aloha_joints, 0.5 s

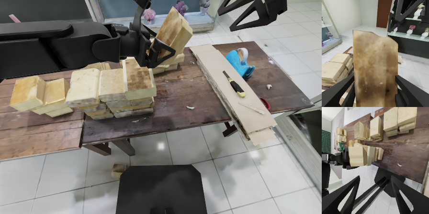R joints -76 50 55 -111 -116 -43 70, 542 -152 404, 15 64 -75, 30 -75 -59, 74. L joints 75 -43 -89 115 80 8 -14, 537 -1 335, 39 -87 -31, -90 -43 6, 65. Torso joints 59. Base. Camera 215 25 545, 51 -3 -86, -2 -100 2
[1.316, -0.748, -1.554, 2.014, 1.405, 0.139, -0.241, 0.65, -1.326, 0.879, 0.965, -1.931, -2.030, -0.751, 1.229, 0.74, 0.059, 0.000, 0.000, 0.000]

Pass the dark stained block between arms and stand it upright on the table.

[1.286, -0.691, -1.541, 1.977, 1.358, 0.106, -0.238, 0.63, -1.352, 0.813, 0.950, -1.938, -2.046, -0.856, 1.224, 0.78, 0.059, 0.000, 0.000, 0.000]
